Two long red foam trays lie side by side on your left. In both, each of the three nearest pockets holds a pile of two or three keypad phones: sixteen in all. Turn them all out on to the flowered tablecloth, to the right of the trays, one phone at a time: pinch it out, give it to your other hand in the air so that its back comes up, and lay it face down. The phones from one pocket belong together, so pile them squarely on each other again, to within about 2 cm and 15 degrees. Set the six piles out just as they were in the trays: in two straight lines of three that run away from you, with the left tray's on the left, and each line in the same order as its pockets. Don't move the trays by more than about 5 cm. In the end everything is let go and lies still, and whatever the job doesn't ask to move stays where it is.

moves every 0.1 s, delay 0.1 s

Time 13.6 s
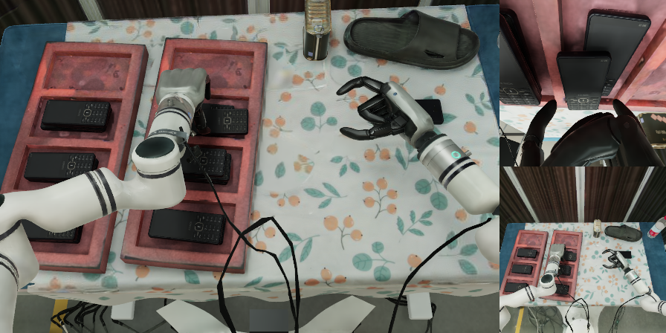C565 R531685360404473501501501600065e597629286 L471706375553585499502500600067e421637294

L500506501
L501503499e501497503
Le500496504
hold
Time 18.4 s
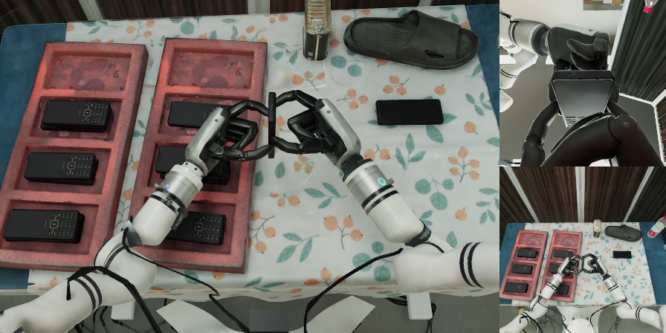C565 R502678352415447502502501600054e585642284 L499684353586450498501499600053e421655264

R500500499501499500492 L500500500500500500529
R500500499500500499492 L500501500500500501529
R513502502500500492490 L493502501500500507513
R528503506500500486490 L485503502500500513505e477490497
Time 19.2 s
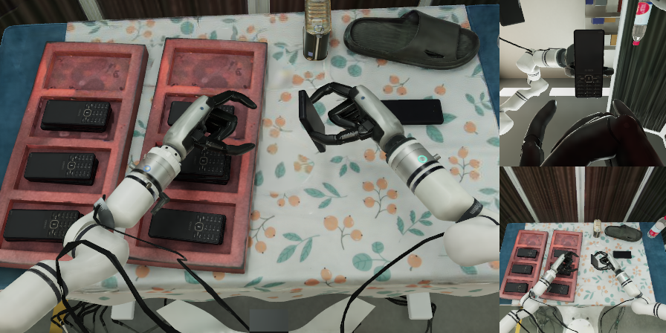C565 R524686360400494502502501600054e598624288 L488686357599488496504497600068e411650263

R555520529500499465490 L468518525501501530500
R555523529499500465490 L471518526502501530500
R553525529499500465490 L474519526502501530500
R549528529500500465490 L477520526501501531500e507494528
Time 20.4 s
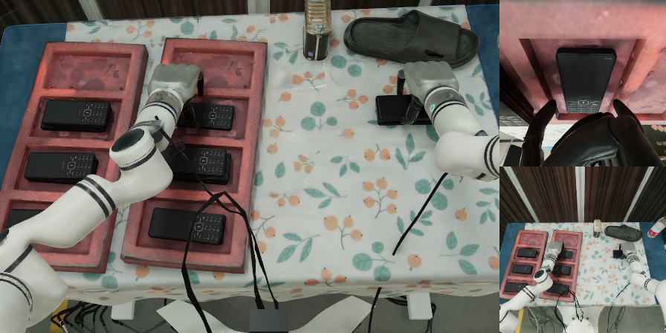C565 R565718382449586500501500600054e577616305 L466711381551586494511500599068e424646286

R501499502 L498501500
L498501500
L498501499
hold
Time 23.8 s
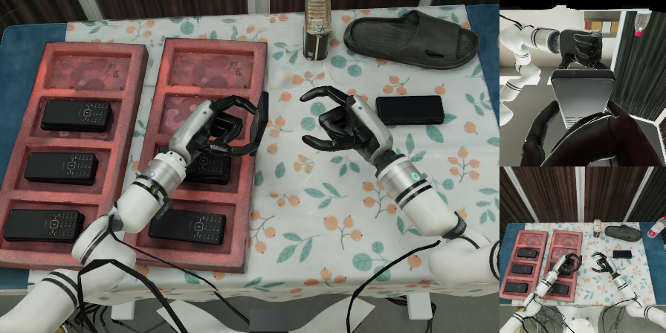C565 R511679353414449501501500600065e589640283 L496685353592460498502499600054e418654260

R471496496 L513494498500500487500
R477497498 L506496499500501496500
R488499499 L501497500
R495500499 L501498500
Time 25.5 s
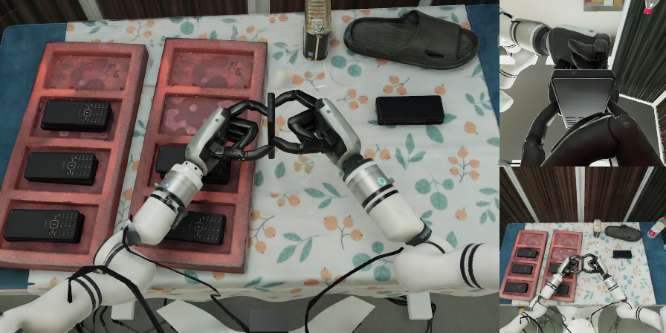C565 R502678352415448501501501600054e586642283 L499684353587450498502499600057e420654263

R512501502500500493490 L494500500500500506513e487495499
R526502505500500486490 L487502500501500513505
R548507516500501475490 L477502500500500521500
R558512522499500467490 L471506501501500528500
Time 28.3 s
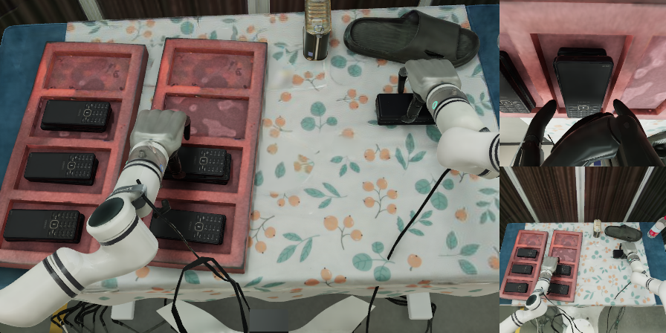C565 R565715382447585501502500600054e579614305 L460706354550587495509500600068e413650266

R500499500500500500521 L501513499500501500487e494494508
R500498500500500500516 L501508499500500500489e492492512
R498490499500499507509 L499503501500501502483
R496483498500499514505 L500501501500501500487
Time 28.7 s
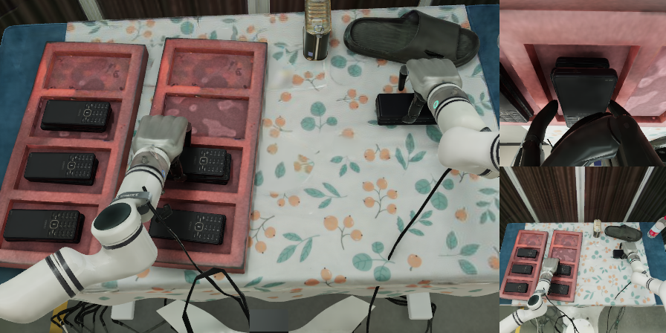C565 R564713383444583501501500600065e582613304 L460710354550587495510500600054e411649268

R495474492500501521500 L501501501500500500493
R489468487500501527500 L501501500500500500493e494492511
R484469483500500529500 L501496500500500500493e491488515
R483473482500500528500 L500490500
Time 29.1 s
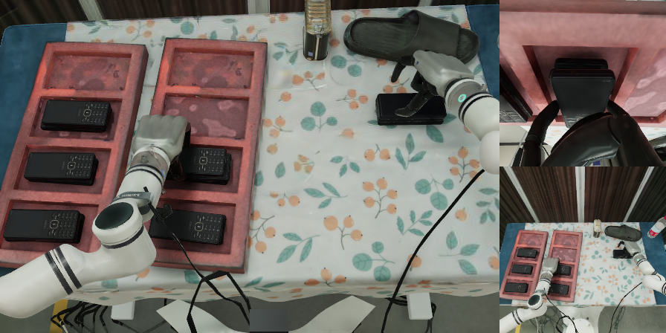C565 R558700379417556501502500600065e595611296 L460710354549587494510501599054e409647270

R478478479500500527500 L503480501500499492490
R475480479500500526500 L505474501500499484490
R471482479500500526500 L511470501499498474490e473481491
R468484478501499526500 L518467500498498467490e474482486
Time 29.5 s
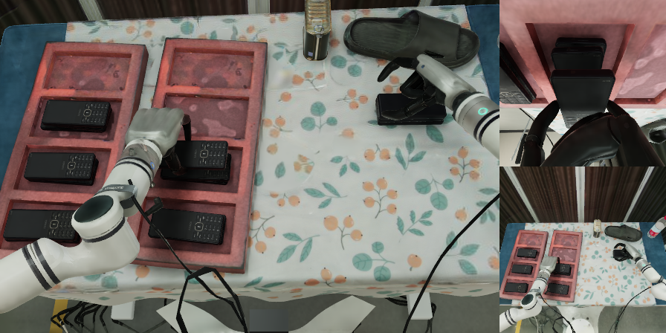C565 R548691371402518502502501600065e602616287 L463700354567574495508499600054e404643268

R466486478501499525500 L525470499498499465490
R466488478500500524500 L530474499498499464490
R465489479500500525500 L534480498498498464490
R463490479500499525500 L537482498498498464490
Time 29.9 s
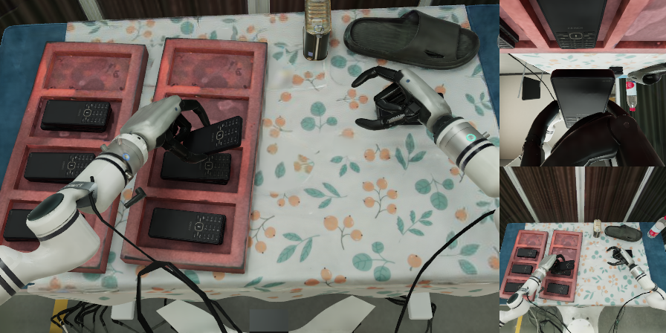C565 R534684362402481502502500600065e600626284 L475689354595532495506497600054e402644261

R462492481500499523500 L539486497497499463490
R461492482500500522500 L540488498497499463490
R459493484500500518500 L538491498497499463490
R458494485500500514500 L537492498497499462490
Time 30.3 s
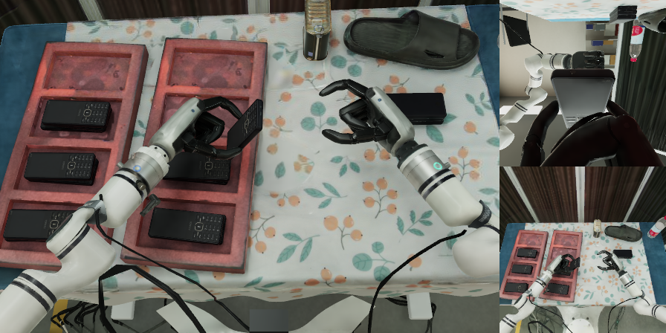C565 R519680355412453501501500600065e593637282 L490685353598481496503497600054e413652257

R461495489499500507500 L529495498497499470490
R464497492 L523495498498499477490
R471497496 L512496499498500486490
R476498497 L506498499498502495490
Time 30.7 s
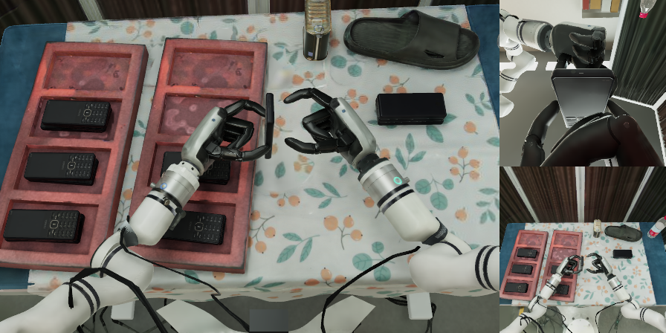C565 R505678352415448501501500600065e588643281 L498684353587451499500499600054e421655261

R487499499 L503498499
R494500499 L502499499
R498501500 L502499499
R498501499 L502499499
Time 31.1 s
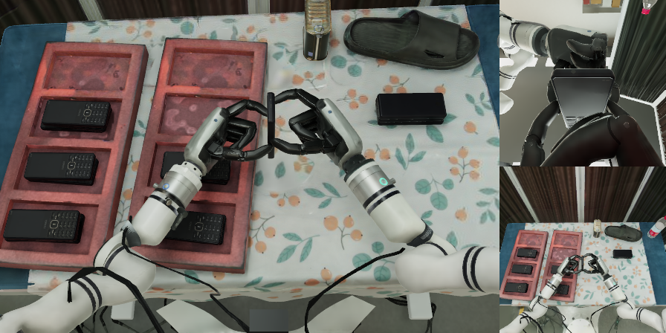C565 R503678352415448501501501600065e586644281 L498684353587451499501499600054e421655263

R498500499
R498500499
R498501499
hold
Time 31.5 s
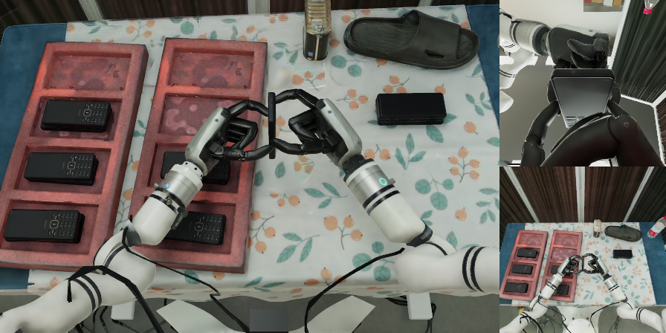C565 R502678352415447501501501600065e586644281 L499684353587450498502499600054e421655263

hold
hold
hold
R500500500500500500469
R500499500500500500469
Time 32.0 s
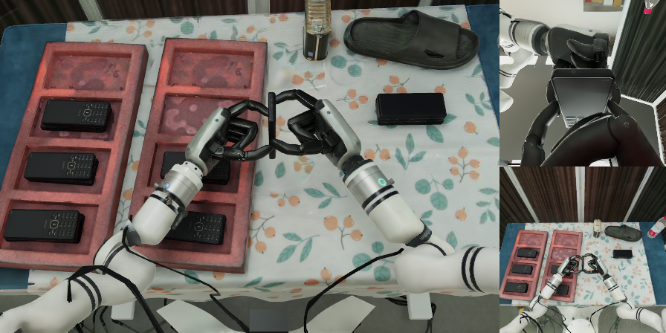C565 R502678352415447501501501600058e586644281 L499684353587450498502499600054e421655264

R500499500500500500488
R500499500501500500492
R500499500501500500492 L500500500500499500528
R501500500500500500492 L500500500500499500528
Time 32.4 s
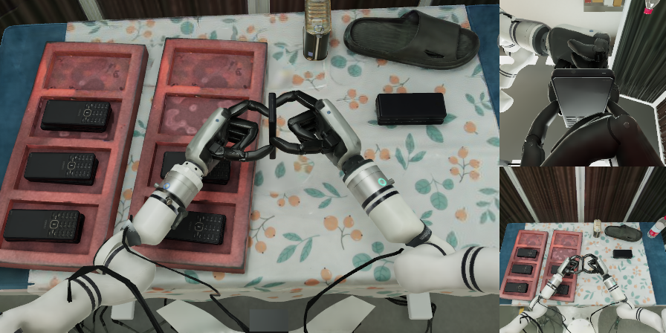C565 R502678352415447501501501600054e587643281 L499684353587450498502499600056e420654263

R513502500500500493490 L493501500500500506513e487495500
R526503501500500485490 L487502501501500513505e478492495
R547510505499501475490 L477503501500500521500
R558515506499501468490 L472506500500500528500
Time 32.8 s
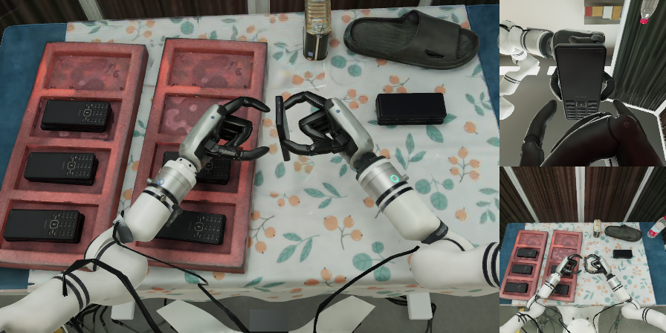C565 R511681352405468500500500600054e594635281 L495684353594467497503498600067e415653261

R563519507499501466490 L465508500501500530500
R560520506499501467490 L464511500500500530500
R557524506499501466490 L464515500500500530500
R555526506499500466490 L465516500501500530500
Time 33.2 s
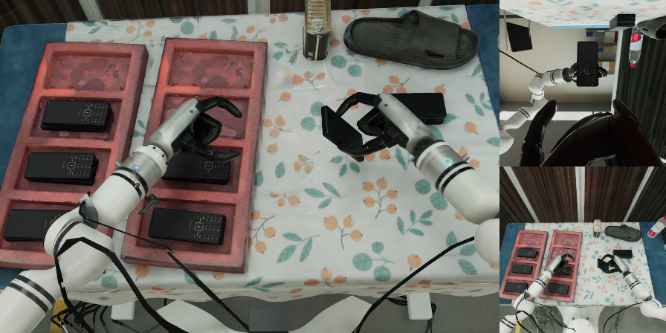C565 R536692354402520502502500600054e605619281 L482688353599510496505498600067e411652254

R551528506499500467490 L467519499501500531500
R550532506499500466490 L469520500501500531500
R542533506499501467490 L472524500501500530500e499499509
R536534506500501467490 L475525500501500531500e498498514
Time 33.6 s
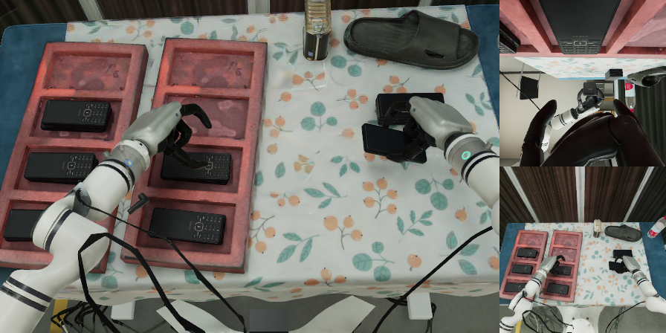C565 R558706356425566501502501600054e602612288 L469696353586550497504500600067e414653253

R523533504500500474490 L480526499502502533500
R514532502500500481490 L487525499502501531500
R507526502500500491490 L495521499501501524500e512503519
R502520501 L500516499500501517500e504498524
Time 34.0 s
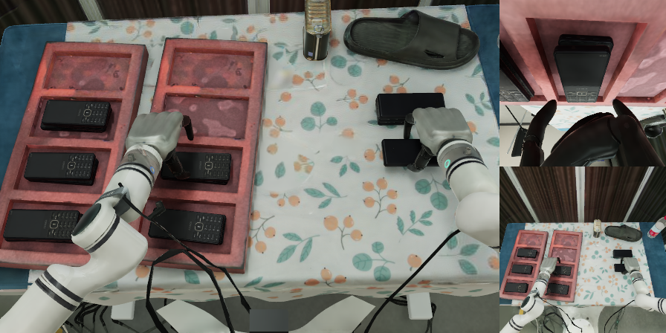C565 R565718357447585500501501600054e595616295 L464706352559581497506500600067e417654258

R502510501 L497508500501502512500
R503504499 L499503500500500504500
hold
hold
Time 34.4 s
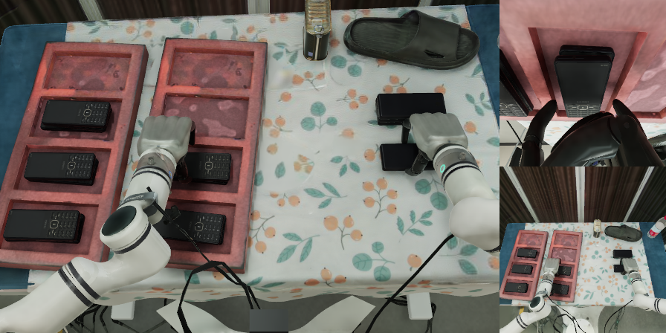C565 R565721357447585500501501600054e593619295 L463708353550586497507500600067e418654262

hold
hold
hold
hold
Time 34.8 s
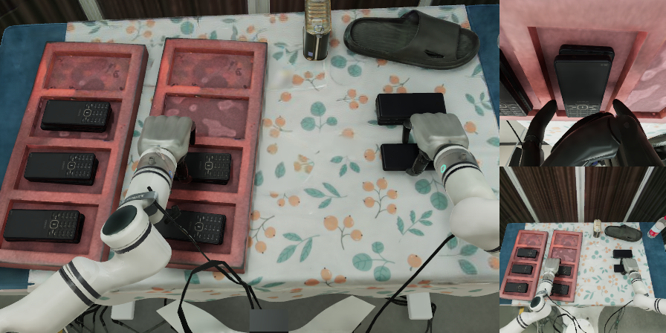C565 R565721357447585500501501600054e593619295 L463708353550586496507500600067e418654262

hold
R500500501500500500514 L499507500500500500495
R500501501500500500514 L499513500500500500495
R499500500500500500521 L500512499500500500488e493495508
R499498499500500500516 L501508499500501500489e489492513
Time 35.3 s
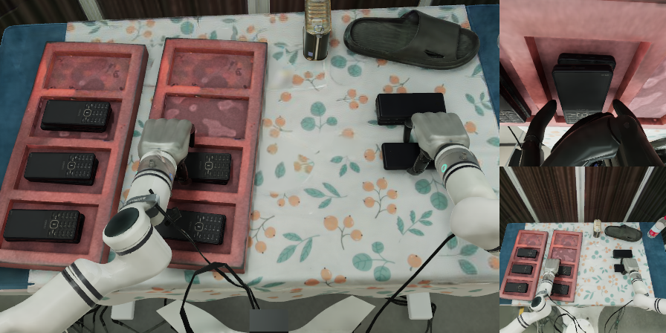C565 R566721358447585501502500600059e594619294 L463712352552586497505500600063e418654263

R498490499500500506509 L498503500501502502482
R499482501501500513505 L499501500500500501486
R496473500501500521500 L500501500500500500493e492492513
R492467497500501527500 L500501500500500500493e490489517
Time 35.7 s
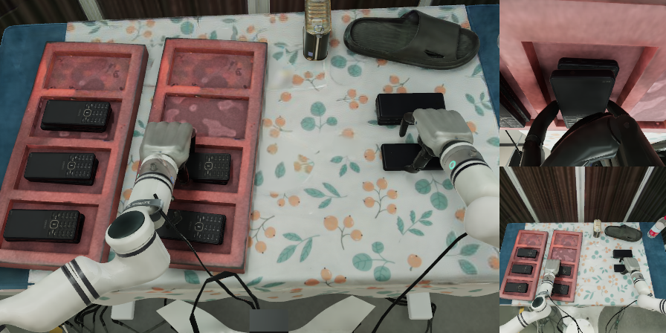C565 R562713358430572501501500600065e599616290 L463713352551586497505500600054e415652266

R487467497500500527500 L500495500500502502493
R484470497500500526500 L500490500
R480473496500500526500 L502480501500500492490
R478475496500500525500 L503473501500499485490e472479507
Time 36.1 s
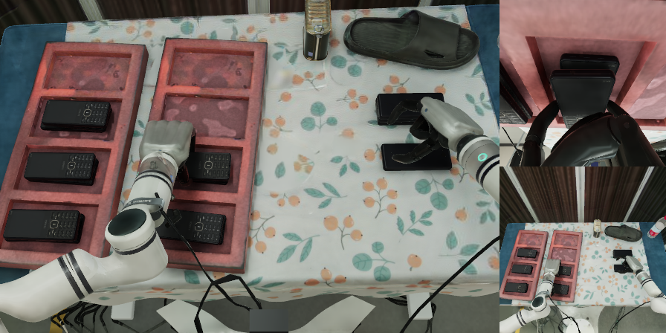C565 R553699356407536501502501600065e606615282 L464709352553584495508501600054e411648268

R474478496501500524500 L508469501500499475490e466475499
R470479497501500525500 L516467501499500469490
R468481496501500525500 L522469500499500465490
R467483496501500524500 L526471500499499465490
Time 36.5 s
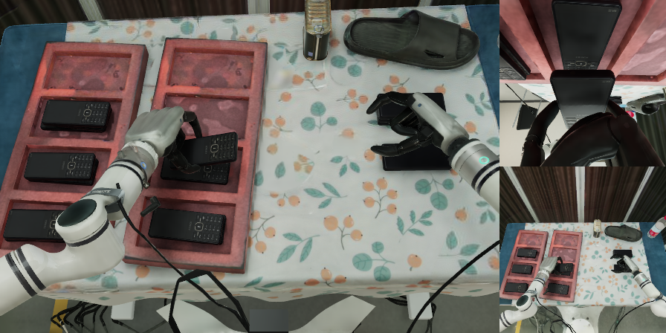C565 R541689355400498502502501600065e605622279 L470696353584554497505498600054e403644264

R465485495501500523500 L530477498498500465490
R464486496501500523500 L534480498498500464490
R462487496500500523500 L537484498497500464490
R461489496501499522500 L540486498497500463490
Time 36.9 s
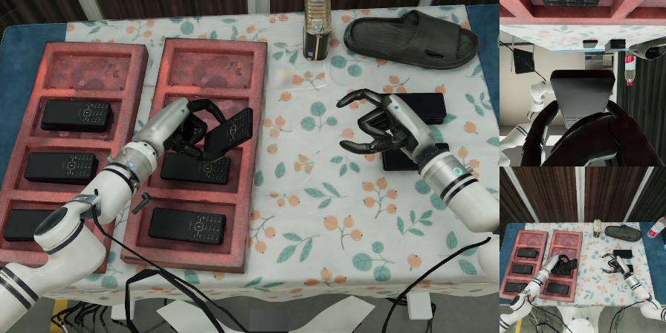C565 R527683353407464502502501600065e599632279 L482687353600506497503497600054e408649256

R458489497501499517500 L539489498497500463490
R458491498501500512500 L536491497497500463490
R462492499500500507500 L528495497498500470490
R465495499 L522495499497500476490
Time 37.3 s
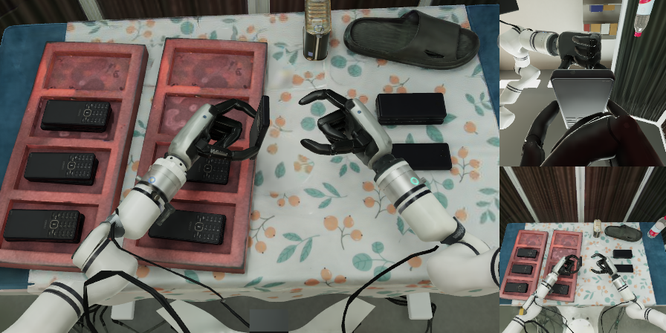C565 R511679352414448501501500600065e590641280 L495685353592460499500497600054e420656257

R473496500 L514497498498502487490
R478498499 L508499497499503496490
R489500500 L505499498
R496500500 L504500498
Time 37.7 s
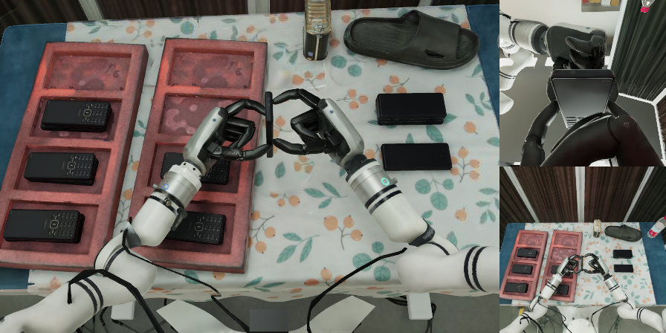C565 R502678352415447501501501600065e586644281 L498684353587451499500497600054e422655263

L503500498
L503500498
L502501499
hold
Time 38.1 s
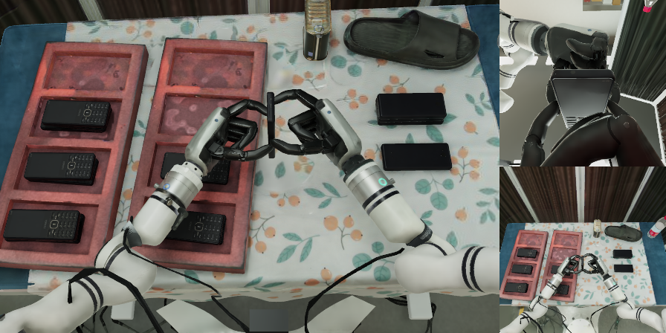C565 R502678352415447501501500600065e586644281 L499684353587450498501498600054e421655263

hold
hold
hold
R499499500500500500469
R499499500500500500469
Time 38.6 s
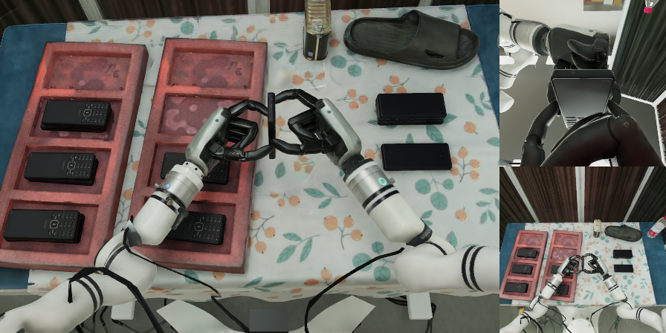C565 R502678352415447501501501600058e586644281 L499684353587450498502499600054e421655264

R499499499500500500488 L500500500500500500504
R499499499500500500492
R500499499500500500492 L500500500500500500528
R500500499500500501492 L500500500500500500528
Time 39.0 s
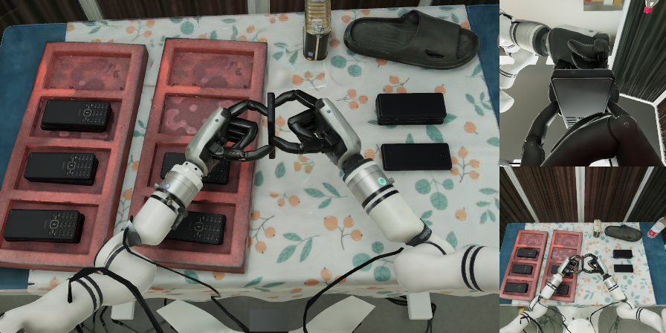C565 R502678352415448502501501600054e587643281 L499684353586450498502499600057e420655263

R512502500500500493490 L494500500500500507513
R526504501500500485490 L488501500500500513505e477491494
R546507504499500476490 L475504501501500521500e470488488
R557513505499500468490 L470507500500501527500
